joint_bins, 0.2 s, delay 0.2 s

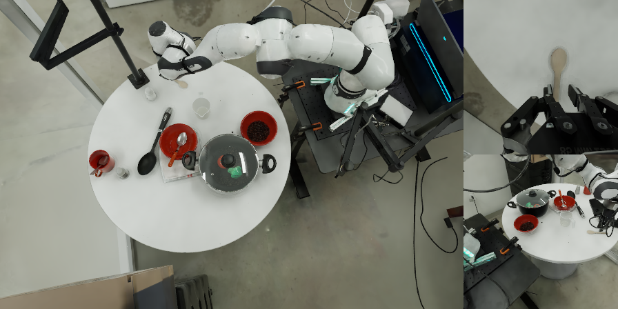R joints -14 70 -25 -65 30 129 8, 646 -372 47, -2 1 -100, 77 63 -1, 35. Camera 626 450 1430, -8 -26 -96, -95 31 0

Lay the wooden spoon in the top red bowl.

127 131 128 131 128 128 129 100
